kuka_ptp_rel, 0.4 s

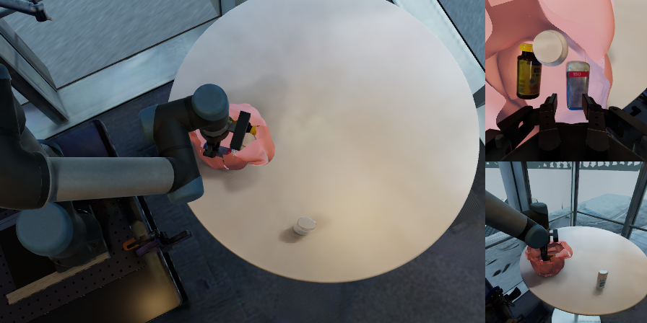R joints -189 -82 127 -135 -90 32, 448 64 106, -1 0 -100, -66 -75 1, 38. Camera 345 -320 1395, 11 23 -97, 90 -43 0

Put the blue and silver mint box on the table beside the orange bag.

PTP_REL {A1 -0.37, A2 0.35, A3 1.23, A4 -2.03, A5 -0.13, A6 -0.44}
GRIP(59.8)
